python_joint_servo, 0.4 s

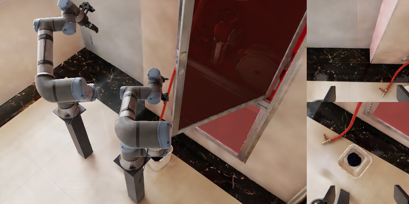R joints -50 -68 -136 -59 85 9, 352 -201 769, 14 1 -99, 49 -87 6, 87. L joints -43 -53 -109 -86 70 41, 375 356 1052, 50 2 -87, 3 -100 -1, 88. Camera -538 -906 2253, 47 39 -79, 64 -77 0
right.servo_j([-0.879, -1.181, -2.378, -1.035, 1.491, 0.159])
right.gripper.move(0.087)
left.servo_j([-0.756, -0.925, -1.906, -1.495, 1.216, 0.711])
left.gripper.move(0.088)

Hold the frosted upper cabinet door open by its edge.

right.servo_j([-0.841, -1.210, -2.423, -0.999, 1.501, 0.146])
